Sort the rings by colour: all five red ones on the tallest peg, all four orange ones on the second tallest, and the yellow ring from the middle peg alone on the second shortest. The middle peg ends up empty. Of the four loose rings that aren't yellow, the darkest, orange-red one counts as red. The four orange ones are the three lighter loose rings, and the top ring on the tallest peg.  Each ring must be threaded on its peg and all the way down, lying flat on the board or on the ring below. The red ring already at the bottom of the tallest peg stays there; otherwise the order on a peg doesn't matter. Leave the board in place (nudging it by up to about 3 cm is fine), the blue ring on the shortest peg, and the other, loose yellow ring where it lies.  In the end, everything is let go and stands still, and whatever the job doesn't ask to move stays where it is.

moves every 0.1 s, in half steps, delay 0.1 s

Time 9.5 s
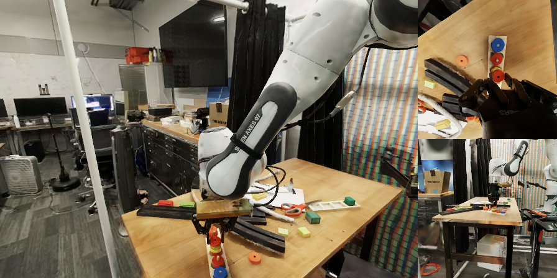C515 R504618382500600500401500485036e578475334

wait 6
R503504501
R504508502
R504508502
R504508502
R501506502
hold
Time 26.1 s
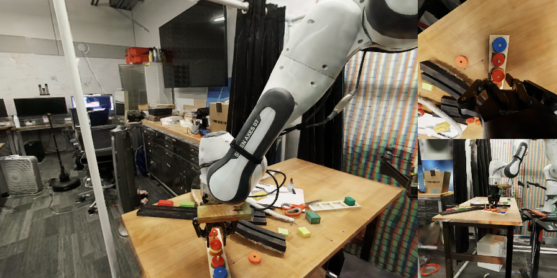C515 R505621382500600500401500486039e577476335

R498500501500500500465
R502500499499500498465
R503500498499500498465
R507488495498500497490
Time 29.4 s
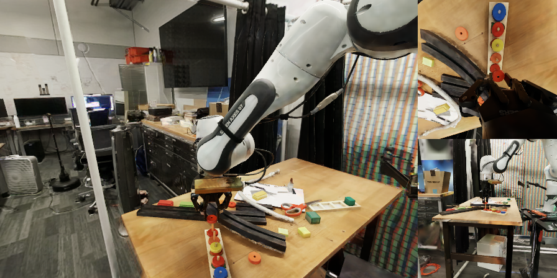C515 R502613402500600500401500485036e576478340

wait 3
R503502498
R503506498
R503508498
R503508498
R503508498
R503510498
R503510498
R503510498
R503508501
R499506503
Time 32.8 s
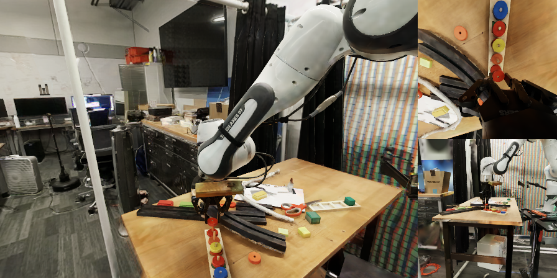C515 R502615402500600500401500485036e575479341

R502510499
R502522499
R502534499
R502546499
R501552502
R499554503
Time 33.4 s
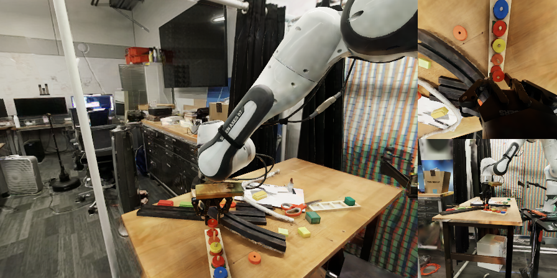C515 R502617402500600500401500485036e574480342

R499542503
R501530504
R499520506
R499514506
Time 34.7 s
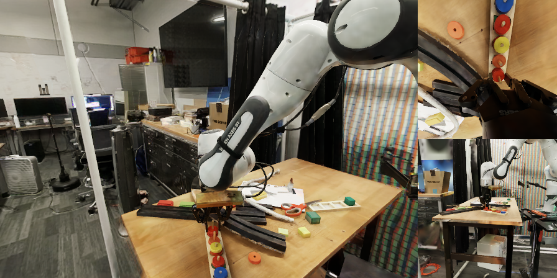C515 R502624402500600500401500485036e571482344

hold
R500500500500500500527
R500498500500500500527
R500498500500500500527
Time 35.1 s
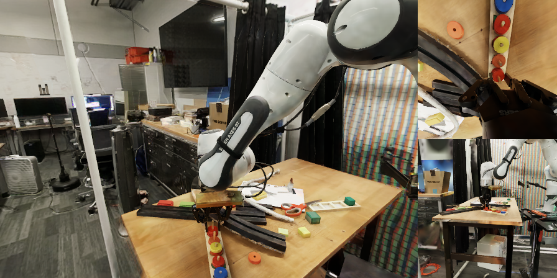C515 R502624402500600500401500485039e571482344

R500496500500500500519
R502484489500500500511
R505472475
R510474447
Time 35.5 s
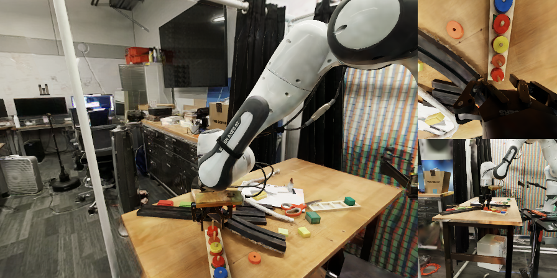C515 R502623402500600501401500486062e571482344

R516476421
R526482400
R531484389
R534486387
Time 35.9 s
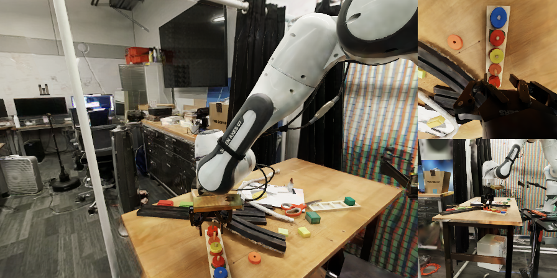C515 R501622394501600500401501486062e572480340

R535488389
R533496397
R531504408
R528514435
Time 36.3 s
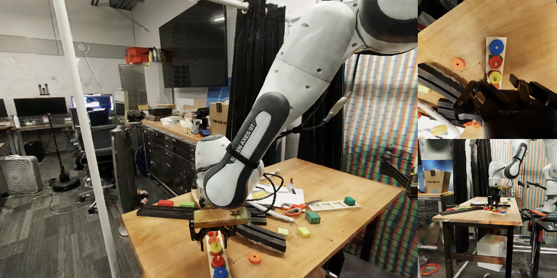C515 R504623379501600500401501485062e574477335

R523520460
R520512479
R515506490
R510502493
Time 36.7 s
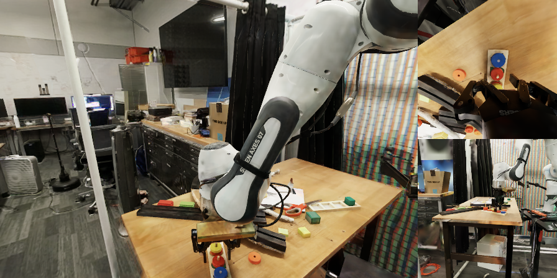C515 R506626373501600500401501485062e574476333

R508500494
R508500494
R508500494
R508498494
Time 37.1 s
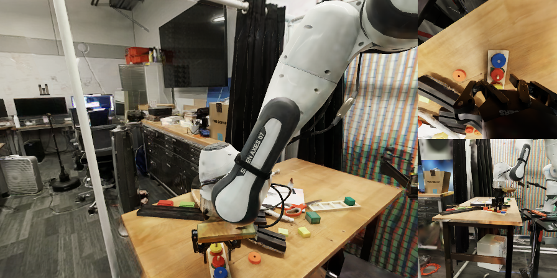C515 R506626372500600501401500485062e574476333

R507498495
R504496499
R503494501
R503492501
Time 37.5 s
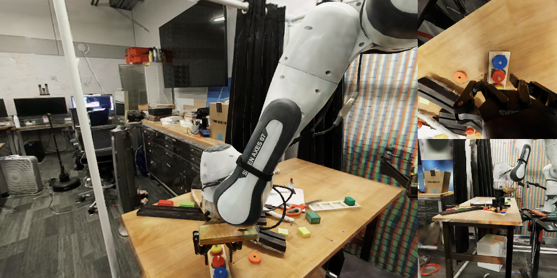C515 R507627372500600500401500485062e574476333

R502494499
R502494499
hold
hold
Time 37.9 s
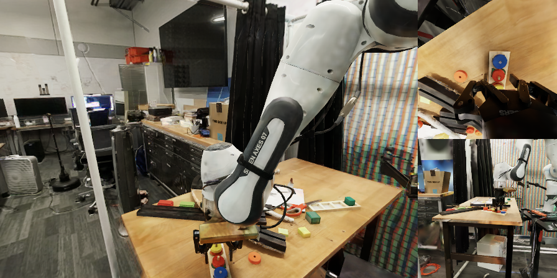C515 R507626372500600501401500486062e575476333

hold
hold
hold
R500500500499500498460
R498500501499500498460
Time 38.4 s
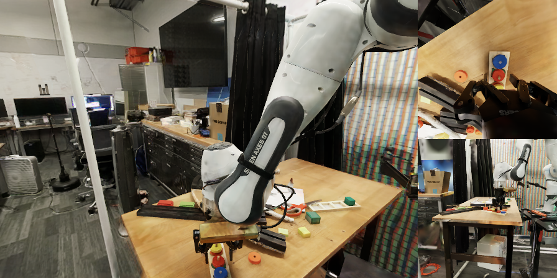C515 R507626372500600501401500486061e575476333

R498500501499500498460
R497500499499500498460
R497500499499500498460
R498500501499500498465
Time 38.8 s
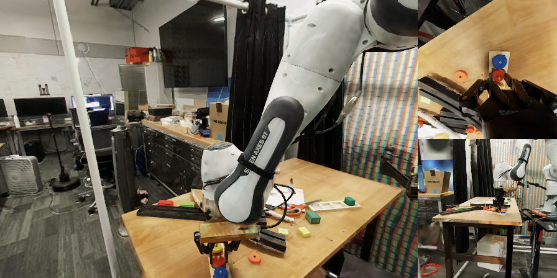C515 R507626372500600501401500486036e575476333

R502500499499500498465
R503500498498500497465
R507486495
R507472493497500495490
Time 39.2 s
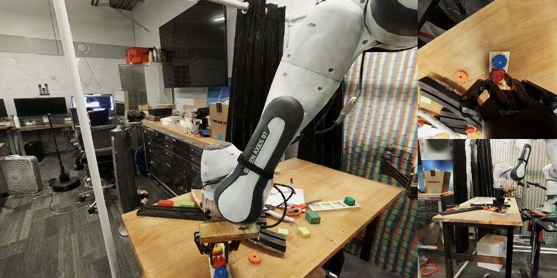C515 R507626372500600500401500486036e576475333

R504456495
R501446497
R496440498499500503490
R496440498
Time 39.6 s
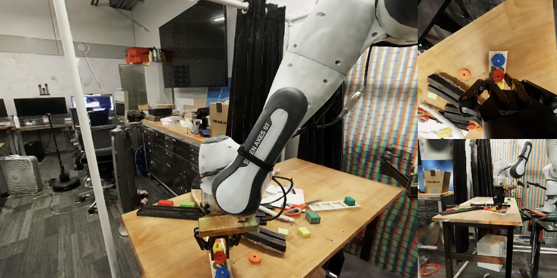C515 R508621372503600500401503485036e578474331

R496444508
R496448519
R492460544
R488472567
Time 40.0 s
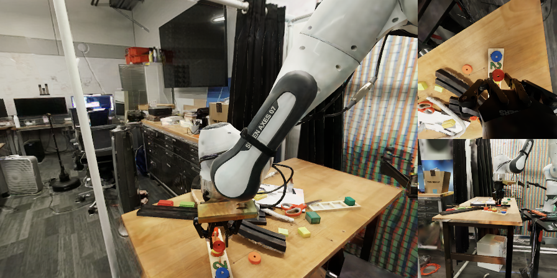C515 R507613374502600501401502486036e583471328

R483484582
R482492590
R477500594497500502490
R474506596
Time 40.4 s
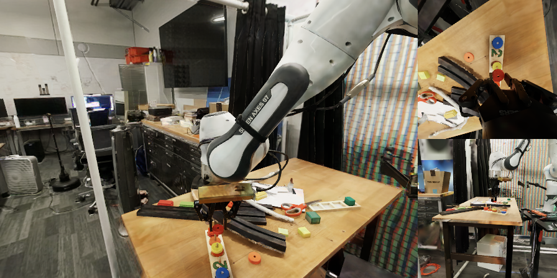C515 R507608385501600502401501486036e583472330

R470514591
R471520588
R473534563
R477544540
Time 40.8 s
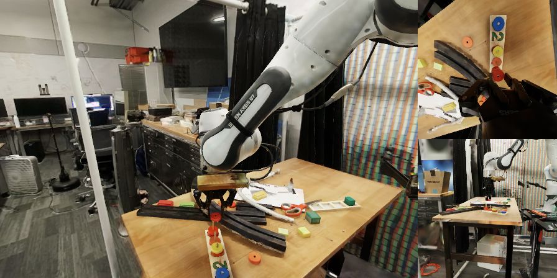C515 R505607399501600502401501487036e580474335

R481540518
R484530509
R485518506
R486512505
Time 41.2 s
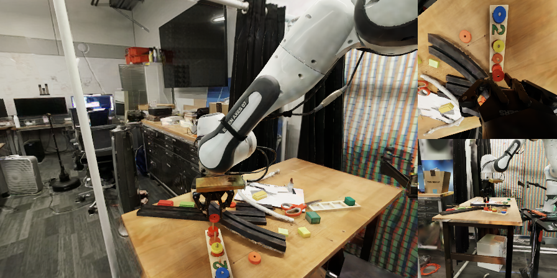C515 R504611402502600501401502487036e577477339

R486510505
R488510504
R489510505
R491510504
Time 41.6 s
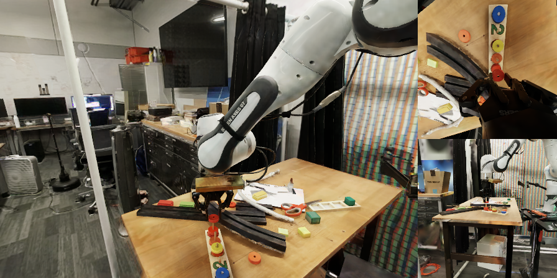C515 R503611402501600500401501486036e576477339

R492506503
R494504502
hold
hold
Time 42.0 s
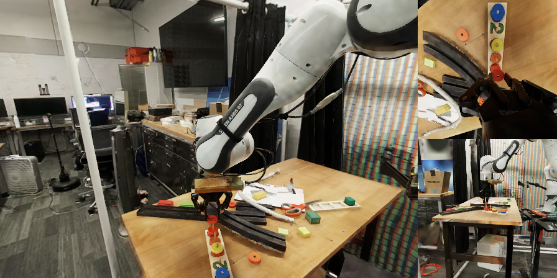C515 R502613402501600499401501486036e575478340

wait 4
R505502497
R508504494
R508506494
R508508494
R507508495
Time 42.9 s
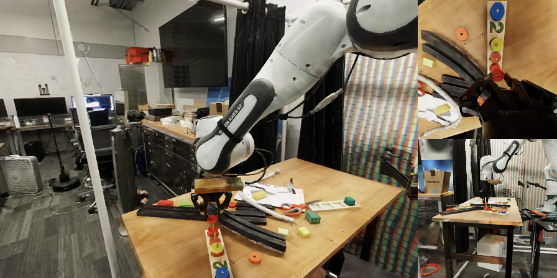C515 R502613402501600500401501486036e575478340

R507508495
R505506497
R505504497
R505504497
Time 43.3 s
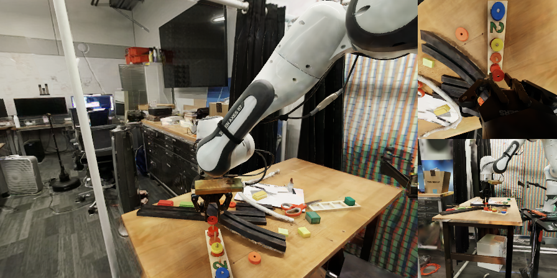C515 R502614402500600500401500486036e575478340

R505504497
R505504497
R503504498
R503504498
R503504498
R503504498
R503504498
R503508498
R503512498
R503512498
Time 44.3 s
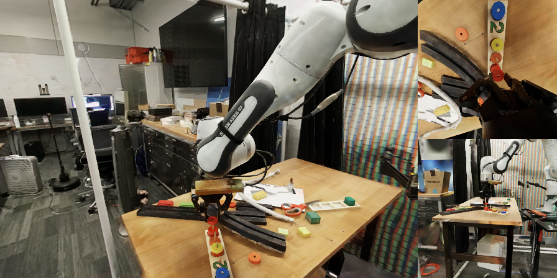C515 R502614402500600500401500486036e575478340

R503512498
R503512498
R503512498
R503512498
R503512498
R503512498
R503512498
R503512498
R503512498
R503512498
R503512498
R503512498
R503498498
R503486498
R505488497
R505488497
R505488497
R503488498
R505488497
R503488498
R503490498
R502490499
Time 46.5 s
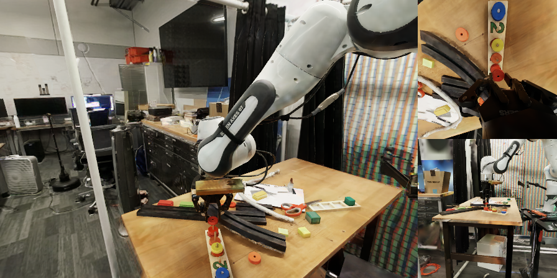C515 R503614402500600500401500486036e575478340

R502492499
R500494500
hold
hold
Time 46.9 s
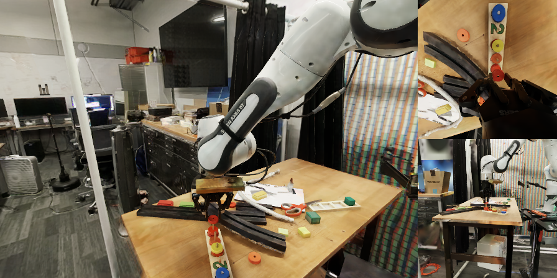C515 R503612402500600500401500486036e576478339

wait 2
R497506502
R497512502
R497512502
R497514502
R497514502
R497514502
R497514502
R498514504
R496514505
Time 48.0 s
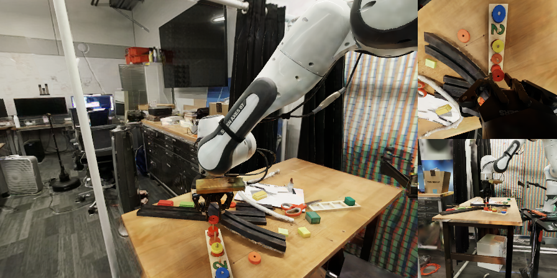C515 R503613401501600500401501486036e576478339

R496510505
R493506507
R493504507
R493506507
R493506507
R495508506
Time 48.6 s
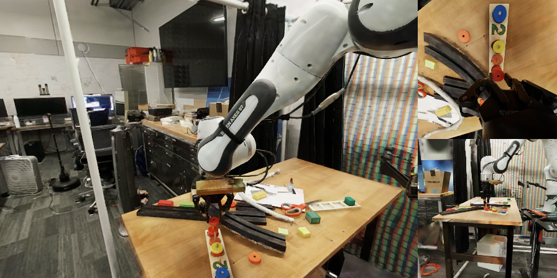C515 R504614401501600499401501486036e575478340

R496512505
R498512504
R499510503
hold
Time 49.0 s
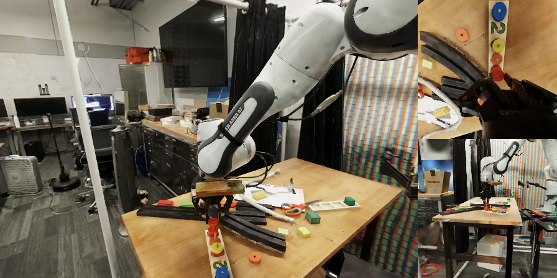C515 R503615402501600499401501486036e575479341

R498496504
R498492504
R499492503
R500492500
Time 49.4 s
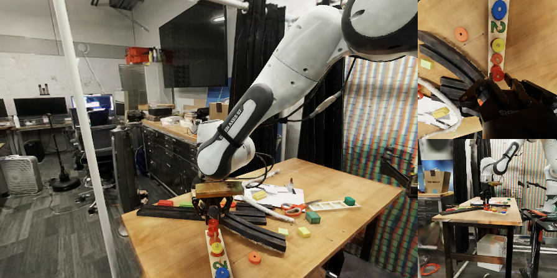C515 R503616402501600500401501486036e574479341

R502494499
R502494499
R502494499
R502494499
R502496499
R502496499
R503496498
R503498498
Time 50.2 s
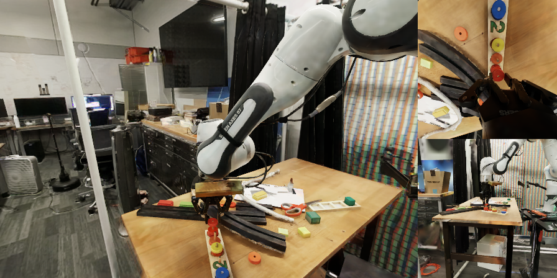C515 R502615402500600500401500486036e574479341

R503500498
R503500498
R505502497
R503514498
R503526498
R502536499
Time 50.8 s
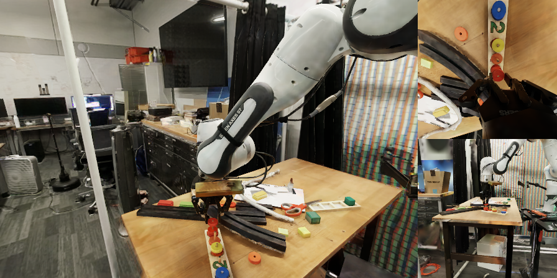C515 R503615402500600500401500486036e574479341

R499544503
R498538504
R496530505
R495522506
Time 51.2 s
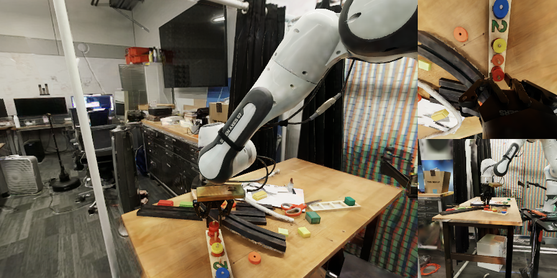C515 R504619401501600500401501486036e574480342

R495514506
R495512506
R495512506
R495510506
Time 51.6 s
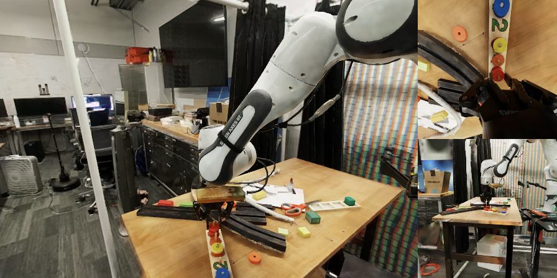C515 R503620402500600500401500486036e573480342

R493506505
R495502503
R497500502
hold
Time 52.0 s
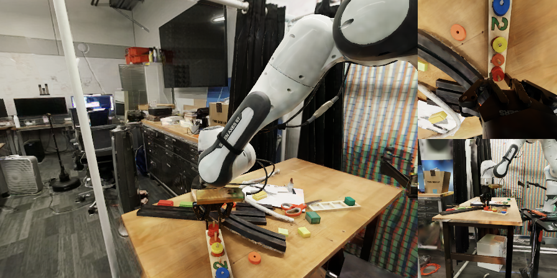C515 R503621402500600500401500486036e572481343

hold
hold
hold
R500500500500500500527
R502500499500500500527
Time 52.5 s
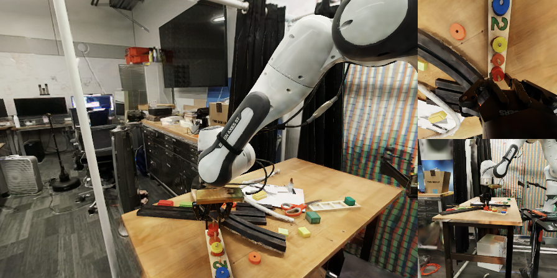C515 R503621402500600500401500486036e572481343

R502498499500500500527
R500496500500500500519
R502482489500500500511
R502470479
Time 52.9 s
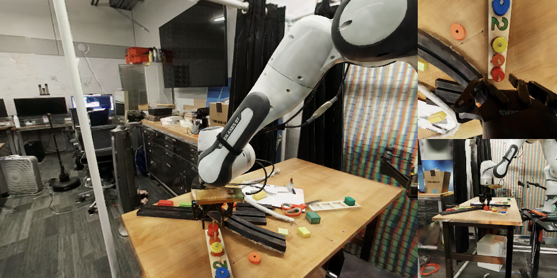C515 R503621402500600500401500486060e572481343

R509472453
R515474427500498500500
R524482404
R528486393
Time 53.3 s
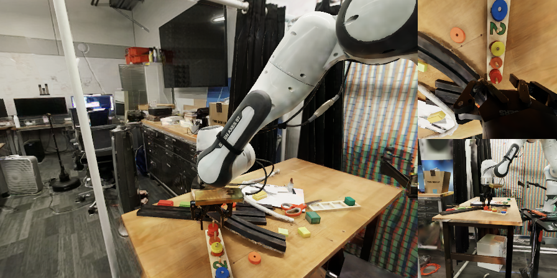C515 R502620398500600500401500484062e573480341

R529498400
R529508412502502503500
R526514439
R522518461
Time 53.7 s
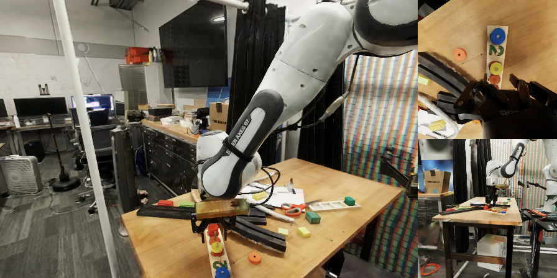C515 R504622385501600499402501483062e574478337

R517508479
R511500488
R506496491
R506494491
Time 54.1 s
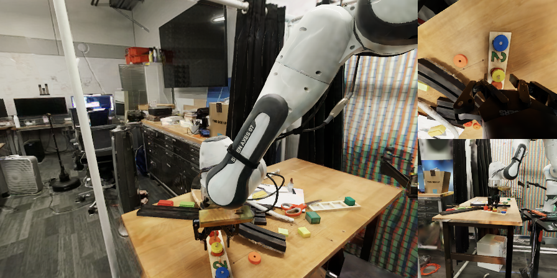C515 R506624383500600500402500483062e574477336

R506494491
R506494491
R503492493
R502492496
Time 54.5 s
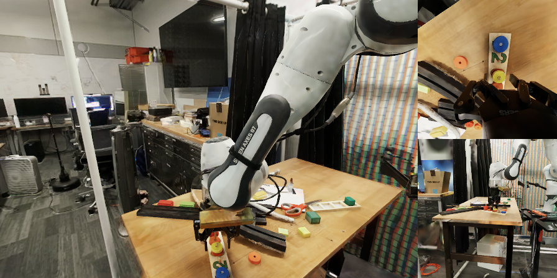C515 R506625382500600500401500484062e574477336

R502494499
hold
hold
hold
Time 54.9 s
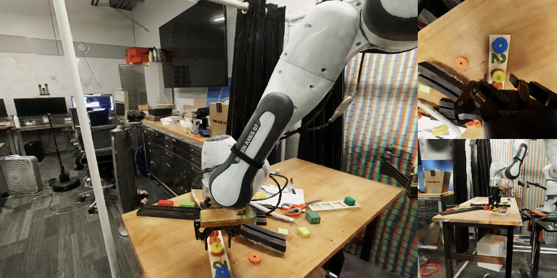C515 R506623381499600500401499484062e575476335

hold
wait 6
R498502501499500498460
R498502501499500498460
R498502501499500498460
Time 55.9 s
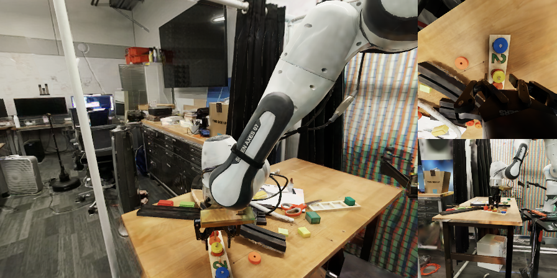C515 R506623381499600500401499484055e576476335

R498502501499500498460
R498502501499500498460
R498502501499500498465
R500502500499500498465
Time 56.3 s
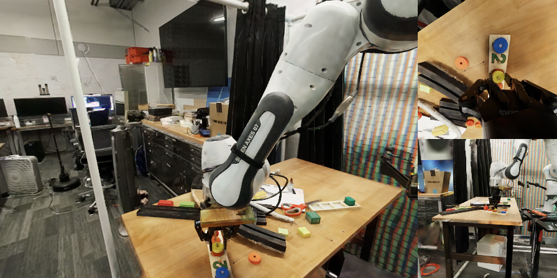C515 R506623381499600500401499484036e575476335

R502502499498500497465
R504488495
R504474492
R503460493
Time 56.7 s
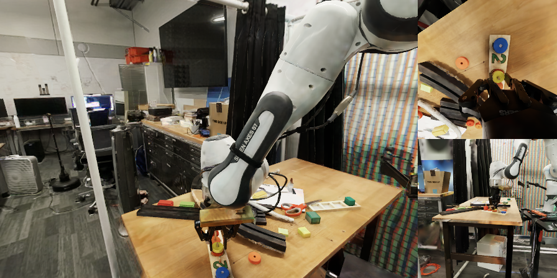C515 R507623381501600500401501484036e576476335

R501444494
R502434489
R503432483
R508452458
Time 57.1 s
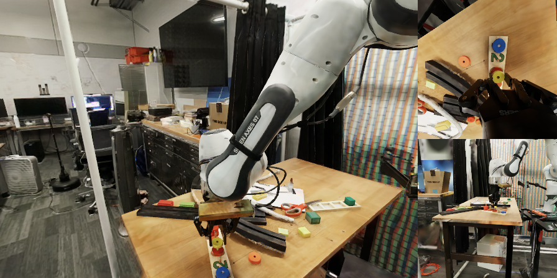C515 R506618382502600499401502484036e578475333

R512472436
R516502431501500504490
R517520437
R513528459
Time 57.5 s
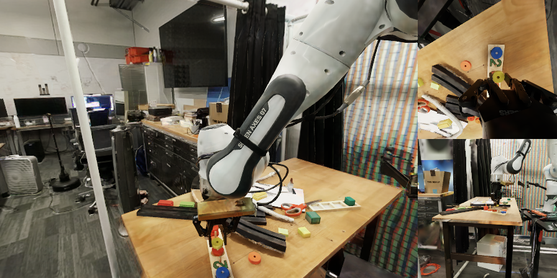C515 R507616375502600499401502483036e580473330

R507530478503502505490
R503520491503502505490
R498512497503502505490
R496506498505502507490
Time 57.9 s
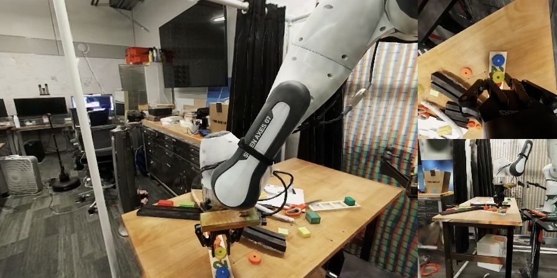C515 R508619372503600499401503483036e580473330

R494502499505502507490
R496502498505502507490
R496502498503500505490
hold
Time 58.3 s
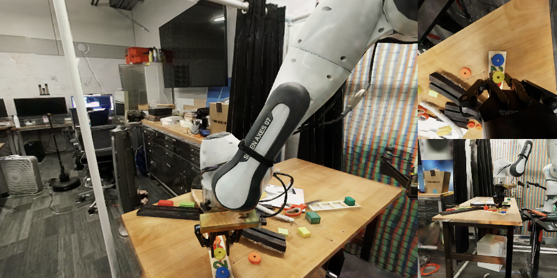C515 R508620372502600499401502484036e579473330

hold
hold
R504498502
R504496502
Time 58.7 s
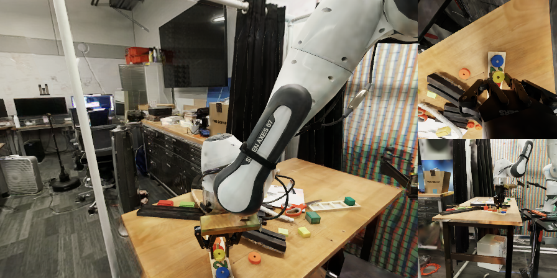C515 R508620371500600500401500484036e579473330

R501496502
R500496500
R500496500
R500496500
R500496500
R500496500
hold
